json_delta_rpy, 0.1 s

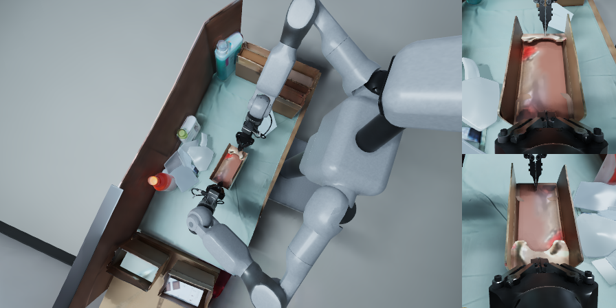R 350 97 159, 5 57 -82, 100 -9 0, 0. L 368 270 148, -4 -58 -82, -100 8 -1, 0. Camera 311 287 1270, 6 -15 -99, -92 -39 0

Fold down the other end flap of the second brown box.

{"right": {"position": {"x": -0.1, "y": 0.8, "z": -4.4}}, "left": {"position": {"x": 0.9, "y": 0.1, "z": 2.0}, "rotation": {"roll": -0.1, "pitch": -0.2, "yaw": 0.1}}}
